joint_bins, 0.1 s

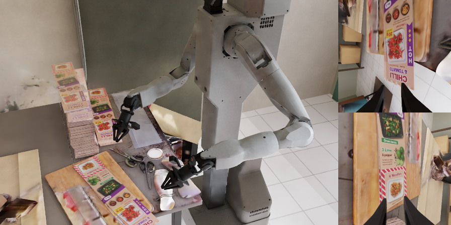R joints -16 -17 35 93 53 -1 43, 617 54 143, 55 58 -59, 61 20 77, 21. L joints -28 45 10 -108 -32 5 28, 494 451 144, 80 -12 -59, -60 -19 -77, 20. Torso joints -147. Base. Head 3 57. Camera 858 1540 1321, -27 -78 -56, -94 33 0

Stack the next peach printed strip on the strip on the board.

129 128 128 130 128 127 129 63 127 128 128 126 128 129 128 62 128 128 128 128 128 128
